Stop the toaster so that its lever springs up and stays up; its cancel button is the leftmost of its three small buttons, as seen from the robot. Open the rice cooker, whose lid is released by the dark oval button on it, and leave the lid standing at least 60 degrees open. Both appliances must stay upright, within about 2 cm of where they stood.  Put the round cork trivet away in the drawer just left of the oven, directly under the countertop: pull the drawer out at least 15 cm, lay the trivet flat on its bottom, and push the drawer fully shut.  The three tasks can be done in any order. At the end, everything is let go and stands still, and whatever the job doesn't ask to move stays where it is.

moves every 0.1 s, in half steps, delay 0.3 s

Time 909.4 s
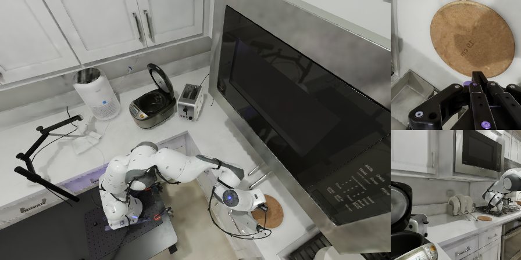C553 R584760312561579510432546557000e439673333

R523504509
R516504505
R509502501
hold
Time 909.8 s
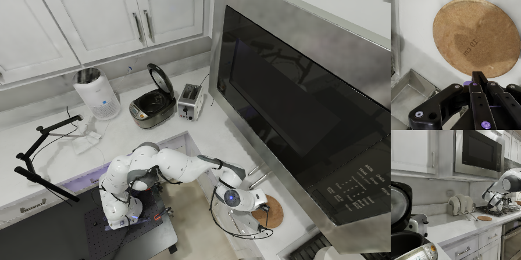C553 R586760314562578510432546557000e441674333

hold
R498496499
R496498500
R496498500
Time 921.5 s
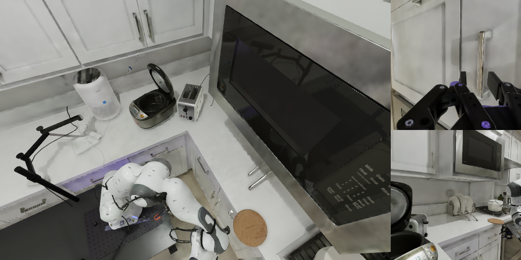C553 R540812291552569550563429532033e449681318

R497494501
R496496502
R498496503
R498496503
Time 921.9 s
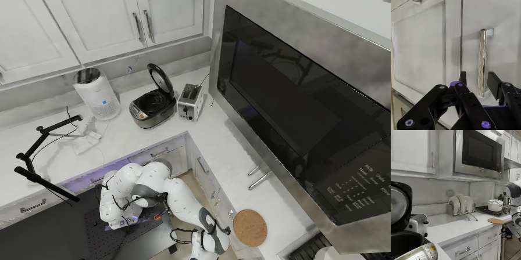C553 R540813291552569550563429532033e450681318

R498496503
R498496503
R498496503
R496496502
R497496501
R497496501
R497498501
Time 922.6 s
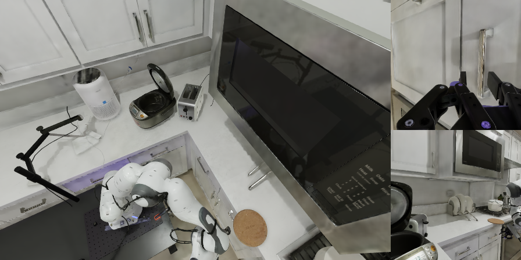C553 R540812291552569550563429532033e449681318

R496498502
R496498502
R496498502
R497500501
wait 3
R509506505
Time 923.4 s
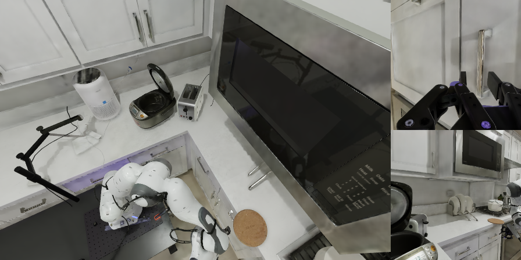C553 R540812291552569550563429532033e449681319

R514510511
R533520523
R550530533
R567542536
R577554535
R572560528
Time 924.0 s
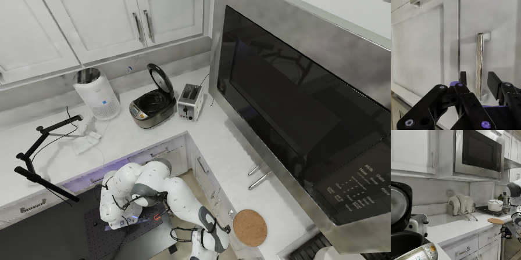C553 R542812295552568552562428531033e450682319

R566562522495502504500
R553558514496502502500
R545552507
R535546500
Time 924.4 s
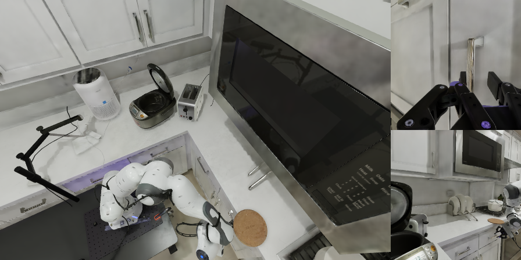C553 R550816302552568552562428531033e453686322

R530540497
R525532494494504501467
R521528492496504502467
R519524493496502502470
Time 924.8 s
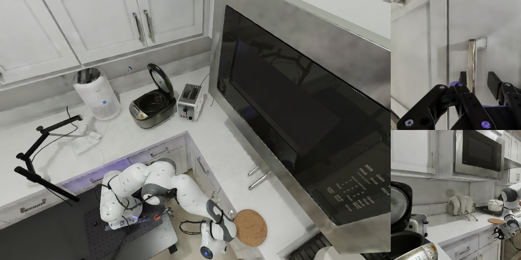C553 R553820304552568552562428532031e455689323

R519522493497502501480
R522516495498502499487
R522516495498502499487
R524516496498502499487
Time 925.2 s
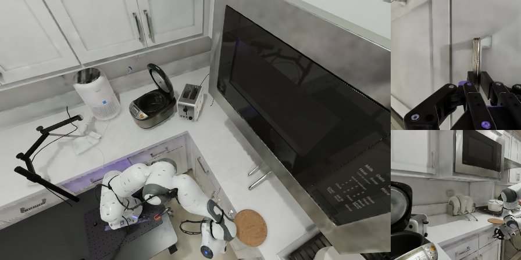C553 R553821304552569551563429531013e456690323

R524516496
R524516496
R522516495
R522516495
R519516493
R515516491
R494516480
R474516470
R446518458
R420518444
R408518436
R395518431
R391518429
R390518428
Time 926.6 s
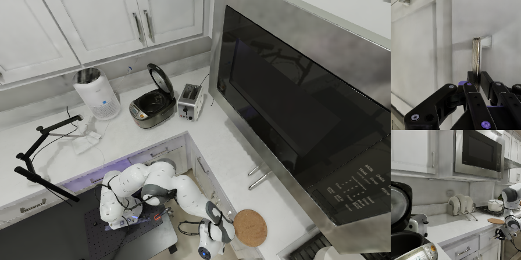C553 R547821301552568551563429531013e454688321

R388518426
R388518426
R388518426495498504490
R388520426495498504490
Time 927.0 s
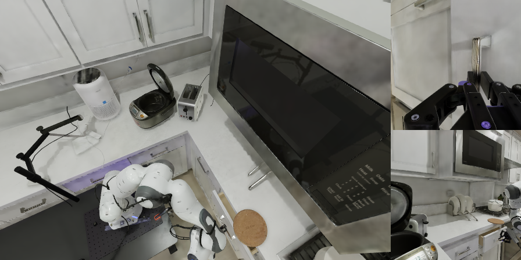C553 R535821294553567551562428530013e451684317

R388520426493498503490
R390520428493500503490
R388520426493500503490
R388520426493498503490
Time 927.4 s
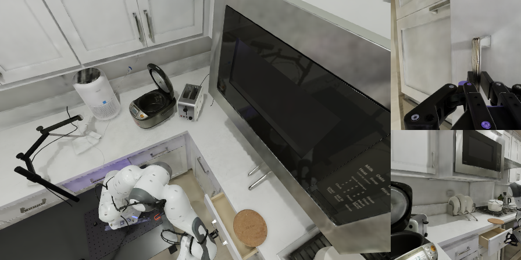C553 R521821288553567552562428530013e448680313

R388520426495498504490
R388520426495498504490
R388520426493498503490
R390520428493498503490
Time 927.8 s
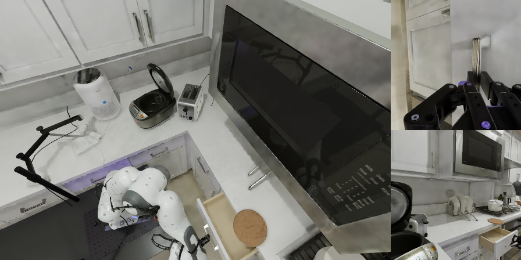C553 R508821281554567551562427530013e445678309

R390522428493498503490
R390522428492498505490
R398522433492498505490
R405522437492498505490
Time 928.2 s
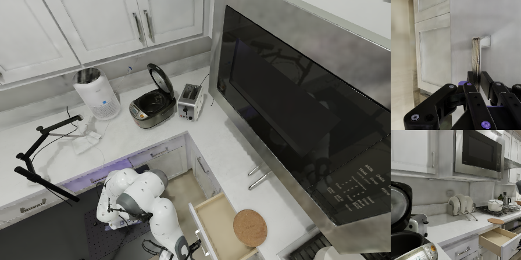C553 R495821274554567552562427529013e443676304

R411522438492498505490
R426522448492498505490
R439522453494498506490
R456522461494498506490
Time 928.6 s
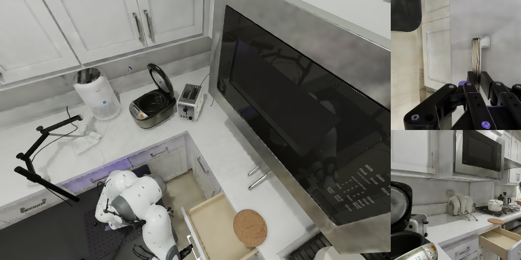C553 R483821268554567551562427529013e441676300

R466522467494498506490
R473522472494498506523
R476522471494498506523
R476522471494498506523
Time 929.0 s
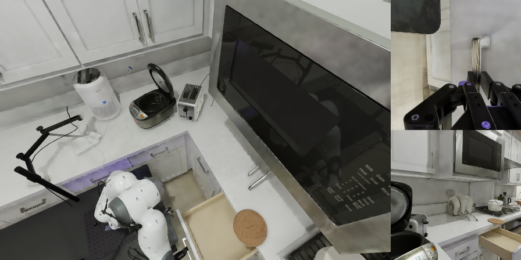C553 R479821266554567551562427529013e440676297

R480520476495496504514
R488514481496496502505
R498508487
R504504493
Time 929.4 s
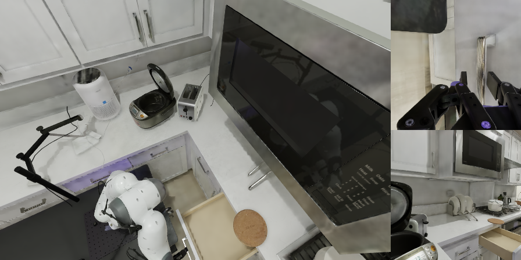C553 R476822264554568550563428530036e440676297

R506502499
R506500501
R504500505
R504500505
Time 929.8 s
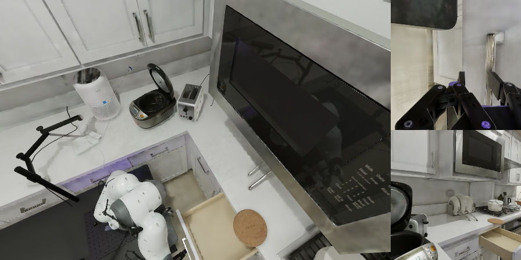C553 R475823262552569550563429532036e441678296

R502500504
R497492501
R493486496
R483466485
R473444472
R473406467501504494500
R480374471504506490500
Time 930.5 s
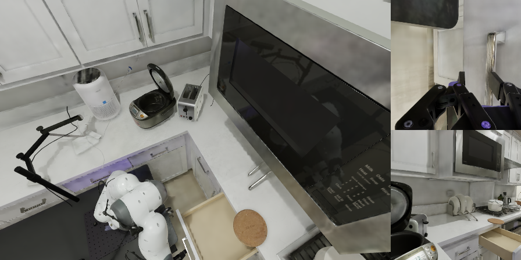C553 R474823262551570550563430533036e440677296

R493344484507508485500
R504326500509508482500
R528330519511508479500
R548340532513508480500
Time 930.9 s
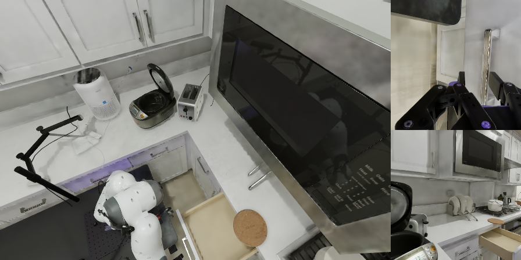C553 R470813254550571550563431536036e432671296

R566374541512508481500
R575406542509508485500
R578430541508506486500
R580446538509506489500
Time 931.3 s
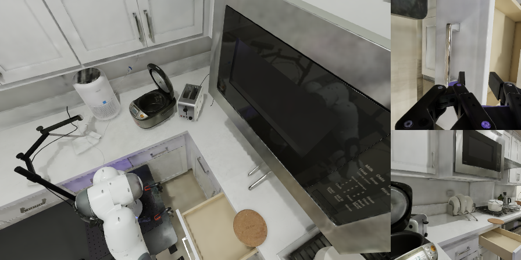C553 R476790254557564551556424533036e416661299

R586450532507508488500
R591450523507510488500
R569462514505510491500
R572466513505510491500
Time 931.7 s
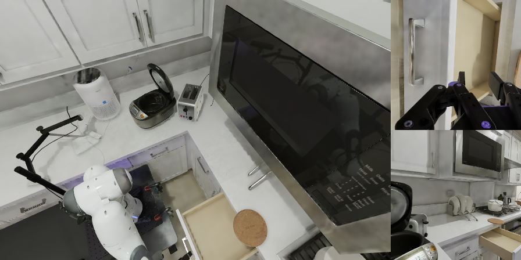C553 R487782259561559553551420531036e410658301

R579470513506510490500
R593472517507510488500
R600482517507508488500
R604492517509508489500
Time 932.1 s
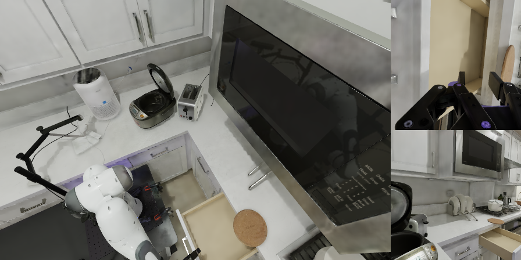C553 R498777262564556553547417530036e411658302

R604502517509506489500
R577506512507504493500
R576506509505504491500
R581500510507504488500
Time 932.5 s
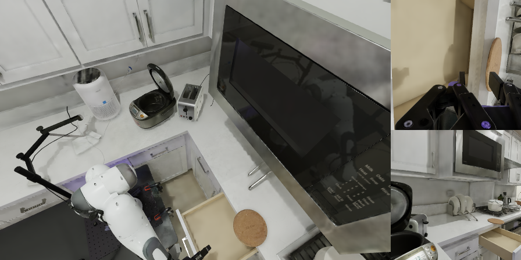C553 R512774265569550553542413527036e416660304

R591496512507504485500
R574498510506504487500
R569500507505502489500
R562500505505502489500
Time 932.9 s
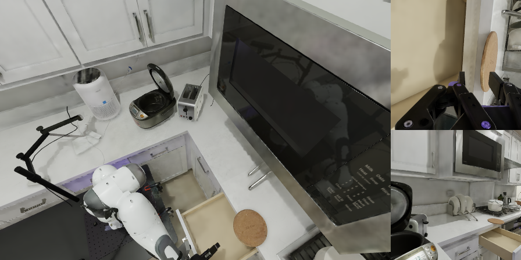C553 R524774268571546553539412525036e424663305

R561496504505502489500
R555496503505504489500
R546496502505504489500
R538496500504502490500
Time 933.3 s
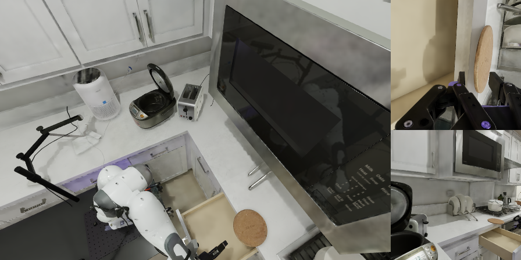C553 R533775270573544553536410524036e429666305

R532496498505502491500
R529494499505502491500
R527494498505504491500
R527494498505504491500
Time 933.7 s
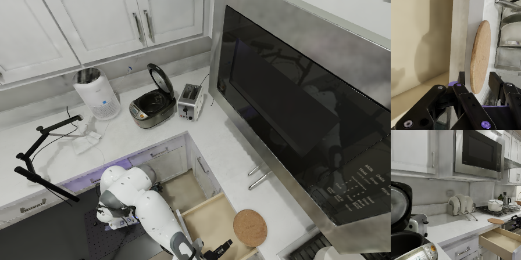C553 R538775271574542553534409524036e433668306

R524492499505504491500
R518492497504502493500
R515492495504502493500
R510492495504502493500
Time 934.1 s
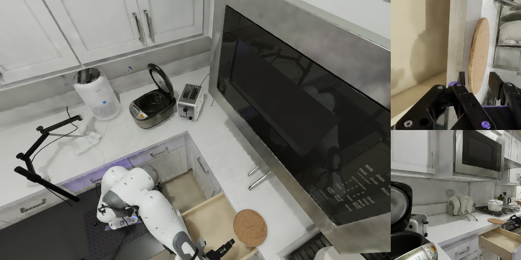C553 R541775272574540553533409523036e434669306

R509492494504504493500
R508494495504504493500
R508494495504504493500
R505496496
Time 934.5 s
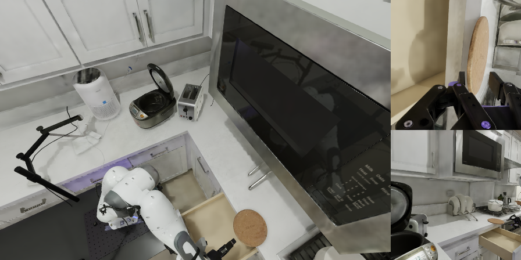C553 R542775272574540553533409523036e435669306

R502498497
hold
hold
hold
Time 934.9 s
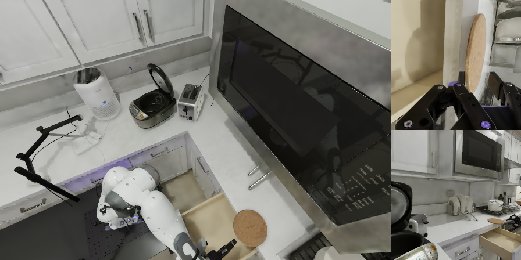C553 R543775271576538553531407521036e436670306

hold
R504504505
R508508510
R519520519
R526532526
R534536528
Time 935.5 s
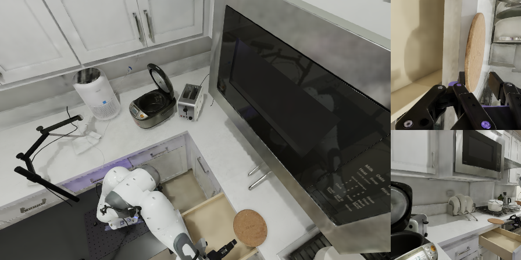C553 R543775271577537553530407521036e436670306

R537538527
R537528523
R537520520495500504500
R536514518495502504500
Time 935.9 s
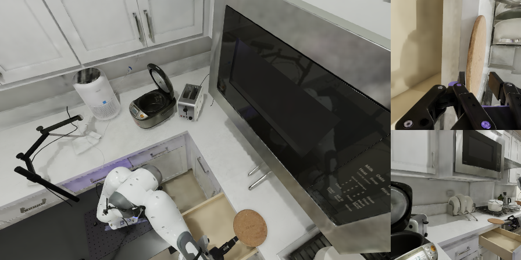C553 R547778276577535554529406520036e439672307

R537510516494502506500
R533510515496502507500
R529510513496504507500
R522510506499504506500
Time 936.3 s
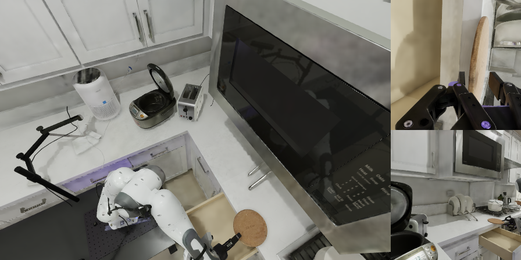C553 R552780280576535555528406520036e442674308

R515510502499504506500
R508506498499504506492
R507500497499504506492
R507492500499504506476
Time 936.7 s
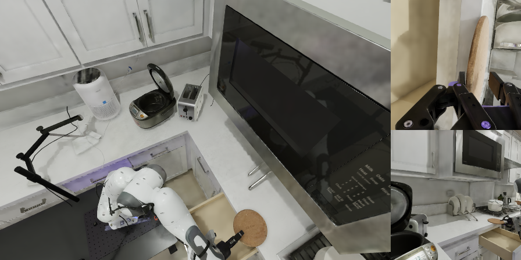C553 R555780282576535555527406521036e443675308

R507484500499504506482
R507474500499504509475
R506466501499504509485
R501462503499504509486
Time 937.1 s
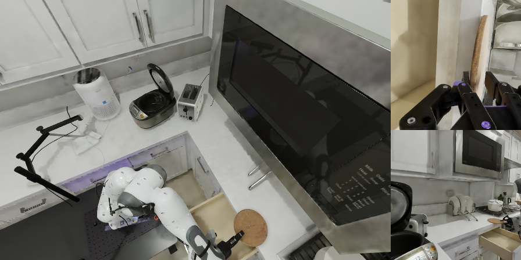C553 R556779282576535555527406522016e443675309

R495462504496504510488
R491464504495504511489
R488462504494502513490
R481454500496502514492
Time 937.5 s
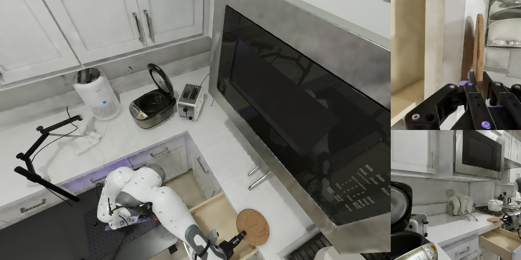C553 R558772282577532555525405520010e441673309

R474444496497502512492
R466430491498502511492
R461420488499502509492
R459428491499502509492
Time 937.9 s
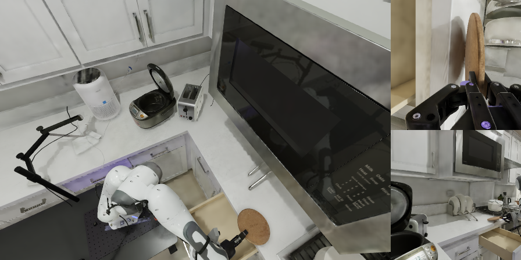C553 R559767282577534554527406521008e437670309

R458440495499502509492
R465464504499502509492
R471482508499502509492
R475496510499502509492
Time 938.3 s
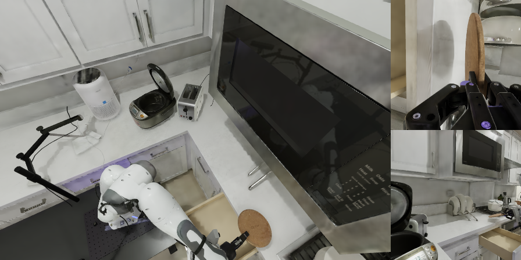C553 R557756278577535554527406522008e432667309

R478500510499502509492
R479500508499502509492
R480498506499502509492
R482494506500502507492
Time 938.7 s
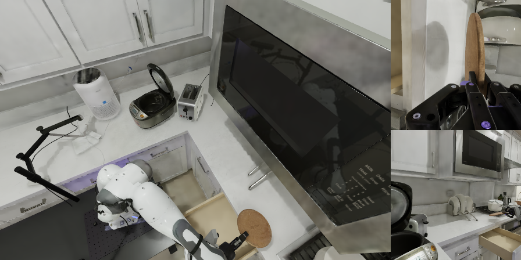C553 R555754279577535554527406521008e429665309

R488492504
R492494502
R497500501
R500504500
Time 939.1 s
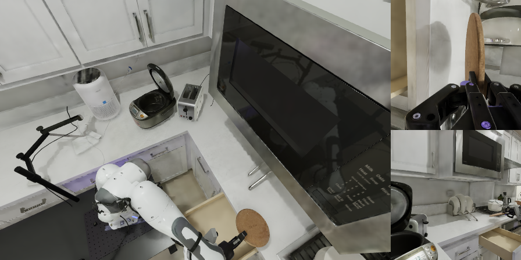C553 R553754279576538553531407522008e427664309

R503504499
R503504499
R504502498
R504502498
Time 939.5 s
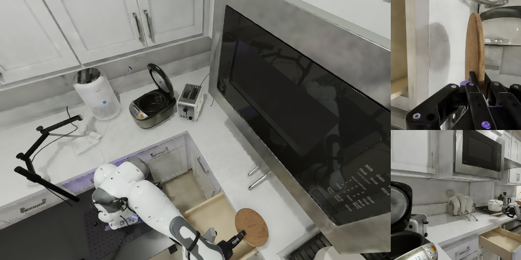C553 R552753280576538553531407521008e426663309

R504502498
R504502498
R504502498
R504502498
R504502498
R504502498
R504502498
R504502498
R504502498
R503502499
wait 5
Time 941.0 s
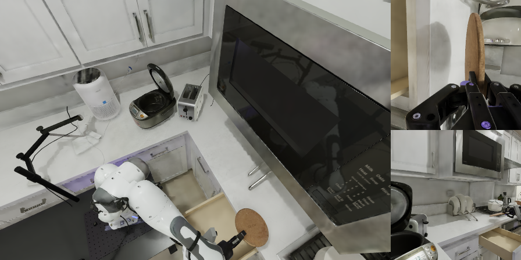C553 R553754279576538553531407521008e426663309

R487498499
R472498497
R440498494499502502492
R413498493498502503492
R402492496498502503492
R390486503497502501492
R385484507497502501492
R381488511497502501492
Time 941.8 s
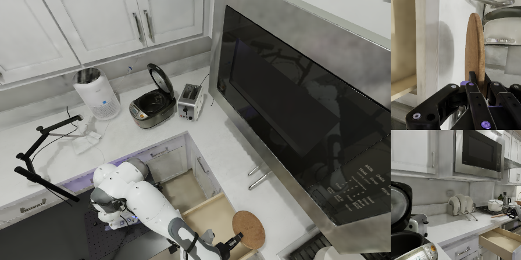C553 R546756276575542552535409523008e422661309

R386506521496502502492
R392524530495502504492
R406532534495502504492
R427550542495502504492
